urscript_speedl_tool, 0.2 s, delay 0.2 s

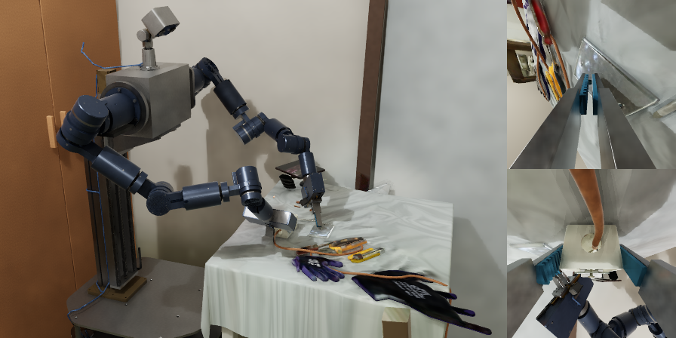R 93 838 1705, 32 65 69, -91 0 42, 61. L 230 842 1751, 14 73 -67, -12 68 72, 5. Camera 871, 0 34 94, 100 0 0

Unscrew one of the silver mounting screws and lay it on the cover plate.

speedl(in_tool([0.000, 0.000, 0.000, 0.00, 0.00, 0.00]), a=5) # right
rq_move(109) # right
speedl(in_tool([0.003, 0.003, 0.002, 0.01, 0.00, 0.02]), a=5) # left
rq_move(255) # left
